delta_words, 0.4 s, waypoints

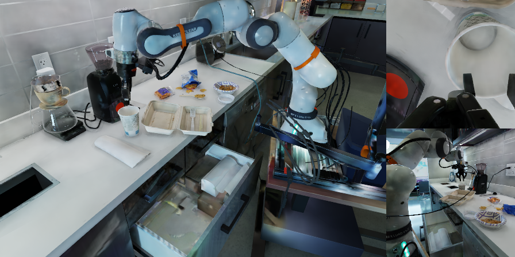R -273 465 909, -13 99 2, 11 3 -99, 32. Camera 630, 0 56 83, 100 0 0

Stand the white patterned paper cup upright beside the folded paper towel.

R left 1 up 2 near 2 tipnear 2 ccw 1
